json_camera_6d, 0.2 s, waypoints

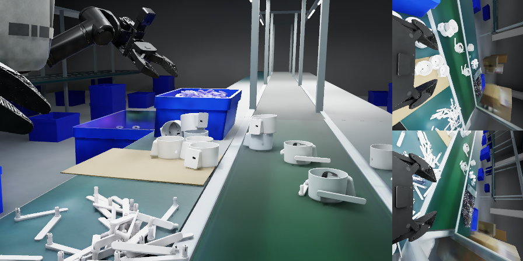R -146 -7 395, 80 53 28, 19 21 -96, 92. L -84 -165 1272, 67 65 -35, -56 14 -81, 92. Camera 319, 0 -98 -18
{"right": {"position": [-0.146, -0.007, 0.395], "rotation": [0.564, -0.823, -0.072, 0.190, 0.214, -0.958], "gripper": 0.092}, "left": {"position": [-0.084, -0.165, 1.272], "rotation": [0.482, -0.743, -0.464, -0.562, 0.144, -0.815], "gripper": 0.092}}

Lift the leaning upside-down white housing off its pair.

{"right": {"position": [-0.146, -0.007, 0.395], "rotation": [0.564, -0.823, -0.072, 0.190, 0.214, -0.958], "gripper": 0.092}, "left": {"position": [-0.067, -0.153, 1.275], "rotation": [0.482, -0.743, -0.464, -0.562, 0.144, -0.815], "gripper": 0.092}}
